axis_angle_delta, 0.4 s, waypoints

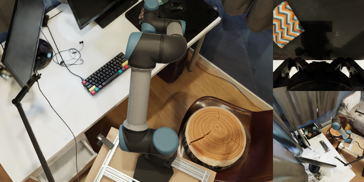R 341 -623 2, 1 0 -100, -92 40 -1, 85. Camera -20 354 1603, 16 -35 -92, -91 -41 0

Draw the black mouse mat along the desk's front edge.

position: 2.7 6.1 -0.1; rotation: 0.80 0.51 0.33 0.2; gripper: 8.5
